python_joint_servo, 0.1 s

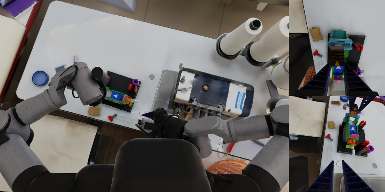R joints -59 -60 97 -134 -1 38 -47, 241 4 140, 28 69 -67, 96 -20 20, 21. L joints -48 54 -47 -113 60 90 -47, 346 173 146, 10 1 -99, 96 -25 9, 29. Camera 145 -1 1159, 18 0 -98, 0 -100 0
right.servo_j([-1.038, -1.040, 1.693, -2.344, -0.013, 0.660, -0.819])
right.gripper.move(0.021)
left.servo_j([-0.837, 0.940, -0.822, -1.969, 1.050, 1.568, -0.822])
left.gripper.move(0.029)

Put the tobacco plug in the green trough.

right.gripper.move(0.022)
left.servo_j([-0.849, 0.933, -0.831, -1.983, 1.039, 1.567, -0.830])
left.gripper.move(0.000)
